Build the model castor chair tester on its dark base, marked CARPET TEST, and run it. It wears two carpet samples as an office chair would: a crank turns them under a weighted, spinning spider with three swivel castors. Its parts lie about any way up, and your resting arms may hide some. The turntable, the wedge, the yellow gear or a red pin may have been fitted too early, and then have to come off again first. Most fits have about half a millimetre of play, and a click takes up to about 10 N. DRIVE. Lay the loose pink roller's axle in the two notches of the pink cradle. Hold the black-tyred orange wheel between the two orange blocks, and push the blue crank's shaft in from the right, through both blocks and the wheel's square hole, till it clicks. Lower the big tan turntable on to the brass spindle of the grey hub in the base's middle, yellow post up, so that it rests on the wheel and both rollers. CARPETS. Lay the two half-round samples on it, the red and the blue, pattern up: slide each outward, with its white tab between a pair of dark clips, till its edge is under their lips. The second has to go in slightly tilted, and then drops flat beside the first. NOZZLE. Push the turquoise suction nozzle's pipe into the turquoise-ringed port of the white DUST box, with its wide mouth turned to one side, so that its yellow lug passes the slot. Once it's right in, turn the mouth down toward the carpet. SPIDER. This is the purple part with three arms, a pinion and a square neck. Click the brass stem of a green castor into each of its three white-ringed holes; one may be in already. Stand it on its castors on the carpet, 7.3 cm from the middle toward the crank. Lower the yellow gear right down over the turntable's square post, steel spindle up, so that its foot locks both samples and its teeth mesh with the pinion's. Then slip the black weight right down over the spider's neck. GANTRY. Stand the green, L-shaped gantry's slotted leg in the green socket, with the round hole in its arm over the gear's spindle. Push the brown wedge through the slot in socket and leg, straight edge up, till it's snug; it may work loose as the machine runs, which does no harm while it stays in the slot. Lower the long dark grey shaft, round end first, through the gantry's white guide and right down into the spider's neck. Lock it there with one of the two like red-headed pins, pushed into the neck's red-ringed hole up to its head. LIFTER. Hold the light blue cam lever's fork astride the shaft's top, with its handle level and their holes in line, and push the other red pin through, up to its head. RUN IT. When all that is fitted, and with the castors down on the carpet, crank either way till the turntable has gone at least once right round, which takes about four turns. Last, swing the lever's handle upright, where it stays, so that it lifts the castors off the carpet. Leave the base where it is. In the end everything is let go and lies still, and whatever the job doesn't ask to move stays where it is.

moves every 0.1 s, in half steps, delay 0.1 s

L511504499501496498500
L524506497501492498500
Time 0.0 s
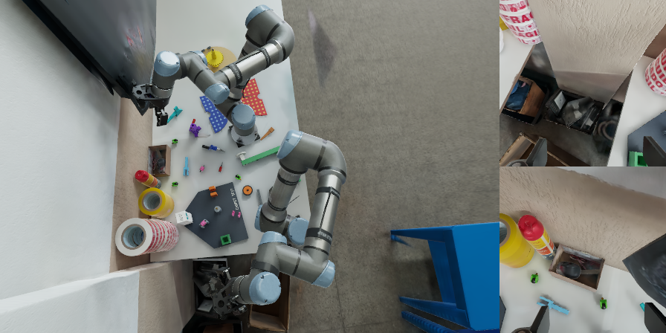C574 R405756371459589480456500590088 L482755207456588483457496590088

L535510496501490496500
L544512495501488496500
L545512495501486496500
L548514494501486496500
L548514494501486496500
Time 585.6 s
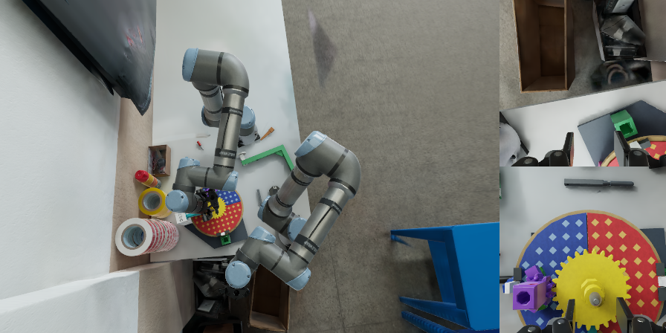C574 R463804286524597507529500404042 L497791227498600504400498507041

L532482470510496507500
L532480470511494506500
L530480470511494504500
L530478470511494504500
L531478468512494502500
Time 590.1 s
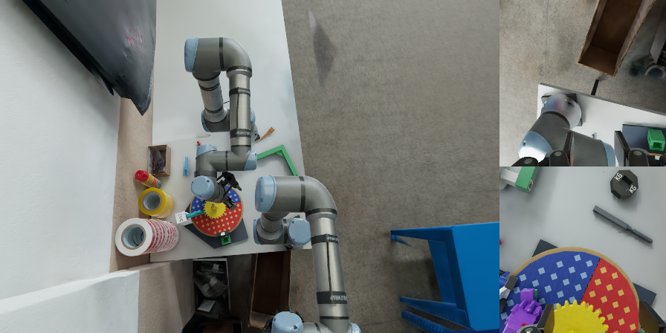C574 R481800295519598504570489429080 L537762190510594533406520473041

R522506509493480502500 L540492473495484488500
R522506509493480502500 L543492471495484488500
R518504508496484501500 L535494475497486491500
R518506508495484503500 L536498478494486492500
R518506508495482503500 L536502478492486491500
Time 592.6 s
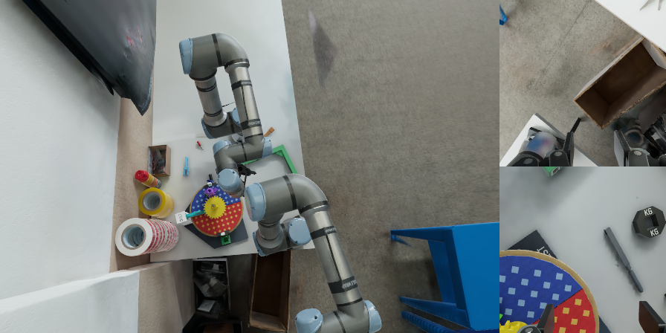C574 R497808301512599501596489475080 L565774177511598516429519432041

R518514503497482503500 L527540494488486505500
R520514504497482501500 L527540494488486505500
R520514504496482501500 L527542494488486505500
R518512503496482501500 L525538493488488505500
R517514505495482503500 L525538493487488507500
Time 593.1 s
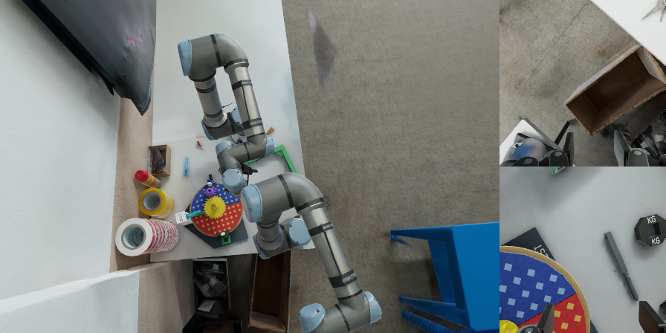C574 R499810302511599500598490484080 L569780176508599511434513426041

R517514505497482503500 L525540495489488507500
R519514506497482503500 L525542495489488507500
R520514504497482503500 L525542495489488507500
R520514504497482503500 L525544495489488507500
R520514504497482503500 L525544495489488507500
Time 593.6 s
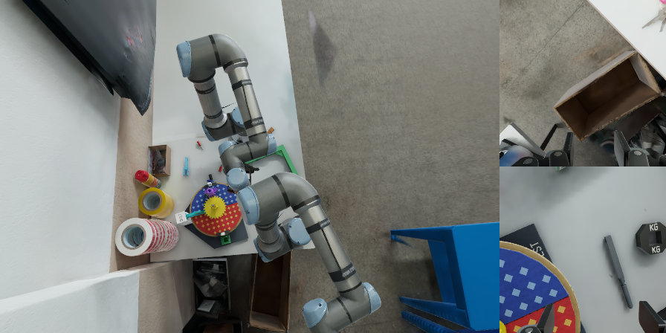C574 R502813302509600500599491493080 L572786175504600506438507422041

R520514504497482503500 L524544497487488508500
R523518505497478503500 L518532497490490505500
R527522506497474503500 L511522497492494504500
R531526508497470503500 L507512498
R533528508497470503500 L504506499
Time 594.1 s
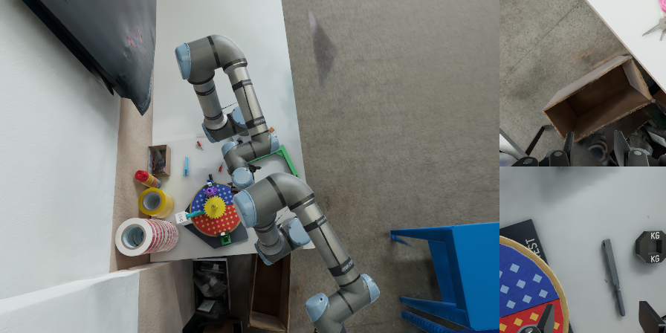C574 R506815303508600499600492504080 L575792174500600500442501418041

R535530509497468503500
R537530509496470505500
R537530509496470505500
R539530510496470505500
R531524508497474503500
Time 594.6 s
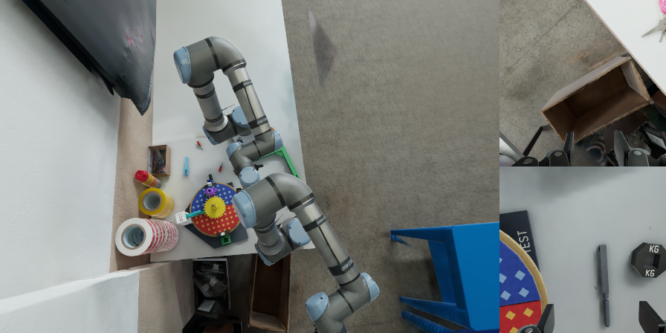C574 R511820305506600499598495520080 L576792174500600500443500418041

R531524508499476504500
R531524508499476504500
R535526509499474504500
R537528508499472504500
R533526508499474504500
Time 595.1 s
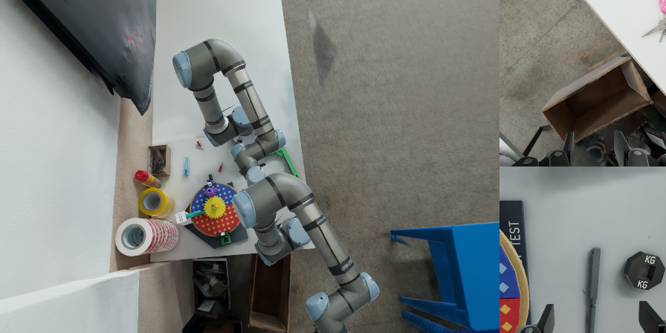C574 R516823306504600498594497533080 L576792174500600500443500418041

R535526509499476504500
R535526509499476502500
R537526509499476502500
R539526510499474502500
R539526510499474504500
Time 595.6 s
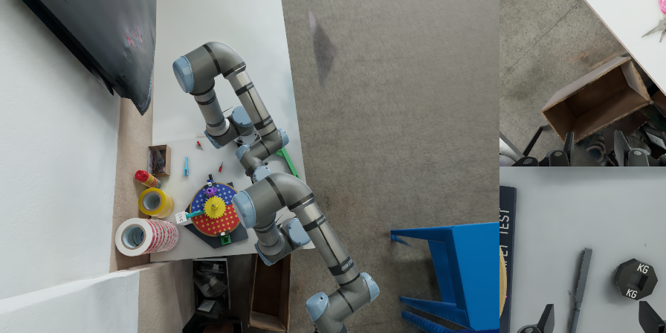C574 R521827307503600499589498545080 L576792174500600500443500418041

R539526510499474504500
R541526511499474504500
R541526511499476502500
R539524510499476502500
R537524509499478502500
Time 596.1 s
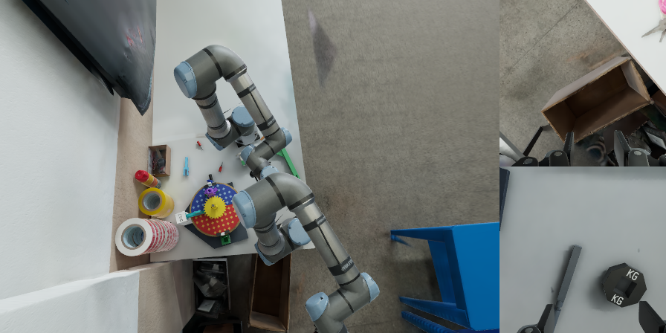C574 R527831309501600498582500557080 L576792174500600500443500418041

R533522508499480502500
R525516506499484502500
R523514507499486502500
R521512507499488502500
R521512507499488502500
